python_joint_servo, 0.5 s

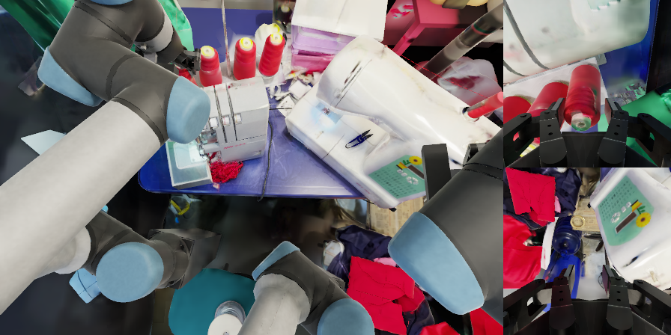R joints -208 -126 123 -106 -113 -133, 290 -345 714, 9 -49 -87, 98 17 0, 34. L joints -196 -102 118 -119 -84 156, 467 258 616, 25 4 -97, -14 99 0, 48. Camera 148 6 1112, 24 5 -97, 24 -97 1
right.servo_j([-3.638, -2.206, 2.139, -1.851, -1.974, -2.317])
right.gripper.move(0.034)
left.servo_j([-3.425, -1.781, 2.064, -2.079, -1.467, 2.730])
left.gripper.move(0.048)

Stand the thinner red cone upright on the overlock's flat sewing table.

left.servo_j([-3.424, -1.778, 2.063, -2.076, -1.472, 2.731])
left.gripper.move(0.007)
